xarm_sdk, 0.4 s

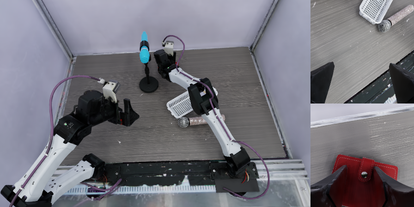R 633 -41 38, 90 -18 -39, -19 -98 1, 42. L 186 140 244, 61 -59 -53, -47 -81 35, 90. Camera -196 -2 953, 51 4 -86, -1 -100 -5
right.set_servo_cartesian([633.1, -40.9, 37.7, 179.2, -67.1, -10.2])
right.set_gripper_position(391)
left.set_servo_cartesian([185.8, 140.1, 243.8, 146.6, -50.6, -3.5])
left.set_gripper_position(850)

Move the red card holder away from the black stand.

right.set_servo_cartesian([632.0, -43.9, 33.5, 176.5, -65.8, -8.0])
right.set_gripper_position(125)
left.set_servo_cartesian([185.8, 140.0, 244.0, 146.6, -50.6, -3.5])
